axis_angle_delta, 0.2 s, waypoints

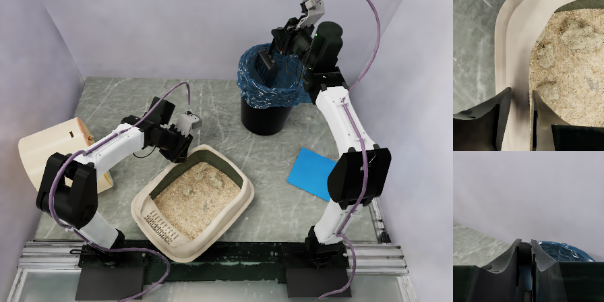R 544 -170 417, 89 45 5, 45 -89 -8, 11. L 296 114 113, 24 -50 -83, -73 -65 18, 21. Camera -182 -1 965, 51 -3 -86, -1 -100 3

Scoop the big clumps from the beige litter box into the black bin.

right position: -3.6 3.1 4.2; rotation: -0.83 -0.56 0.06 16.0; gripper: 0.0
left position: -0.3 0.5 -0.8; rotation: 0.87 0.48 -0.02 1.4; gripper: 1.2
